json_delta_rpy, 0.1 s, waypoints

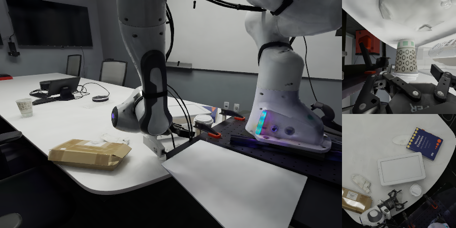R 316 1 87, -23 -89 -39, 97 -25 1, 88. Camera -113 623 431, 61 -72 -33, -76 -64 0

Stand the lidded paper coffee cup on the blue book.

{"arm": {"position": {"x": -5.3, "y": -14.0, "z": -6.2}, "rotation": {"roll": -0.2, "pitch": 0.5, "yaw": -0.4}}}
